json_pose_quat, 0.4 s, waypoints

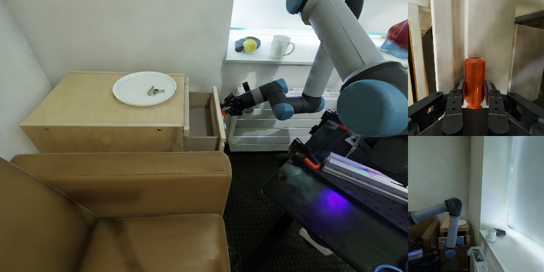R 585 12 -72, 57 66 -48, -30 -37 -88, 28. Camera 110 630 516, 49 -51 -71, -69 -72 5
{"arm": {"position": [0.585, 0.012, -0.072], "rotation": [0.476, -0.809, 0.295, -0.181], "gripper": 0.028}}

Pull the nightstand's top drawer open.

{"arm": {"position": [0.565, -0.008, -0.076], "rotation": [0.473, -0.809, 0.300, -0.176], "gripper": 0.000}}
